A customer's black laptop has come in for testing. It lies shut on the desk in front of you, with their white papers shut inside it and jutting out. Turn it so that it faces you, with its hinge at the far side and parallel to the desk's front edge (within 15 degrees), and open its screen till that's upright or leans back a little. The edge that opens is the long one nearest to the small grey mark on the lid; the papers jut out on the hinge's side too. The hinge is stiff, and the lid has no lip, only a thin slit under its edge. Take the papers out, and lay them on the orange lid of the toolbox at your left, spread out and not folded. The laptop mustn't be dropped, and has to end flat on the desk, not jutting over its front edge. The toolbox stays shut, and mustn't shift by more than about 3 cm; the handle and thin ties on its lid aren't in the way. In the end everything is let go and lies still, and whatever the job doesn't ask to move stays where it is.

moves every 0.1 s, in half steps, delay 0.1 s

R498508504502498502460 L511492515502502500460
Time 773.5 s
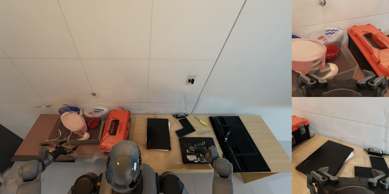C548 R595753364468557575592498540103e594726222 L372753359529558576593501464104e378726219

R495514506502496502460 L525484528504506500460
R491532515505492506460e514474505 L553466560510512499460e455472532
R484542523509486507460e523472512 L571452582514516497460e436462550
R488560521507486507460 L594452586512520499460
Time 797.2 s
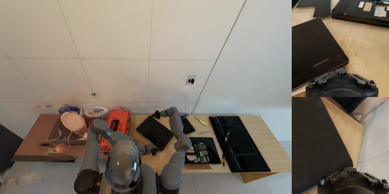C548 R523815461436571529478447582000e575745351 L542816369560575528533508406000e420715369

R477506488 L518486521506502495500
R475506488496496500500 L516488523506502495500
R473508486494496501500 L516488523506500495500
R471508486494494501500 L516488523506500495500
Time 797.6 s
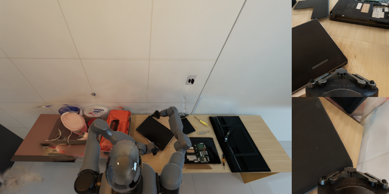C548 R522814461436572527477448583000e575745352 L544816370561574526531508405000e421715369

R471508484494494501500 L516490523506500497500
R470510482496494500500 L514490523504500498500
R470510482496494500500 L514490523504500498500e498508498
R470510482494494501500 L512490525506500497500e498508498
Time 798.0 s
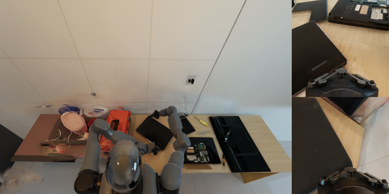C548 R520814461436572526476450583000e573744353 L546815370562574525529509405000e422715369

R470510482494494501500 L512490525506500495500
R472510482494494501500 L512492525506500495500
R472510482494494501500 L510492525
R472510482496494500500 L510492527506500497500
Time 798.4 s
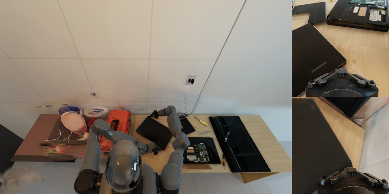C548 R518814460435573523476452584000e571744354 L548815370564573525527509404000e422717369

R472512480496494500500 L512492527
R472512480494494501500 L512492527
R472512480494494501500 L511492529506500497500
R472512480494494499500 L511492529506500497500
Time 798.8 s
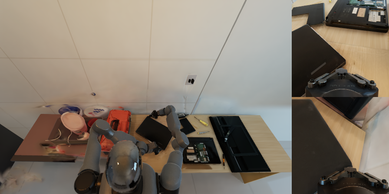C548 R516814459435573522475452584000e570744355 L549815370565572524525509404000e423717369

R500500500500500500500 L500500500500500500500
R500500500500500500500 L500500500
hold
R502502498
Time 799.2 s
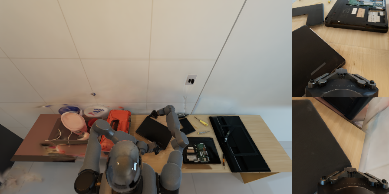C548 R516814460435573521475452584000e570743355 L550815370565572524525509404000e423717369

hold
hold
hold
hold
hold
